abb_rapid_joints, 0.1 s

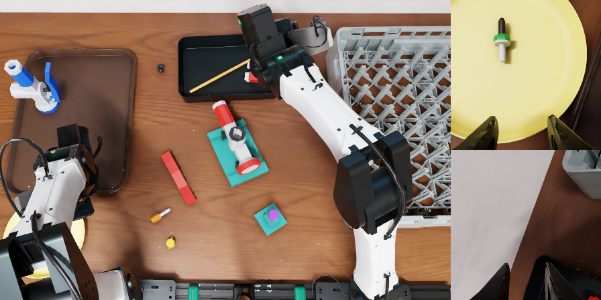R joints 28 125 107 -28 45 89, 551 -102 201, 76 -39 -52, -64 -35 -68, 24. L joints 16 87 45 -51 -32 -100, 182 403 72, -19 51 -84, 90 42 5, 34. Camera 29 38 898, 34 1 -94, 1 -100 0
T_ROB_R: MoveAbsJ [28.3,124.8,106.8,-28.2,44.5,88.8], vmax, fine, tool0;
T_ROB_R: g_MoveTo 24.0;
T_ROB_L: MoveAbsJ [16.0,86.7,44.8,-51.3,-32.3,-100.2], vmax, fine, tool0;
T_ROB_L: g_MoveTo 34.0;

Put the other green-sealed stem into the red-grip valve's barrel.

T_ROB_R: g_MoveTo 24.2;
T_ROB_L: MoveAbsJ [17.8,90.0,42.8,-50.9,-37.8,-103.3], vmax, fine, tool0;
T_ROB_L: g_MoveTo 33.6;
